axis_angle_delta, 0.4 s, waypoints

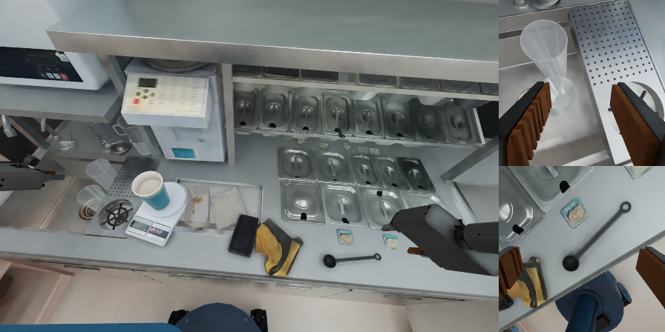R 382 -501 414, 27 3 -96, -66 -72 -21, 68. L 587 458 366, 52 -27 -81, -36 -93 8, 34. Base. Camera 236 -118 908, 59 -3 -81, -1 -100 3

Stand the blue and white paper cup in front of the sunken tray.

right position: 0.0 0.0 0.0; rotation: -0.18 -0.98 -0.03 0.1
left position: -0.8 -9.3 3.6; rotation: 0.17 0.98 -0.04 9.5; gripper: 3.3
base: 0.0 0.0 0.0
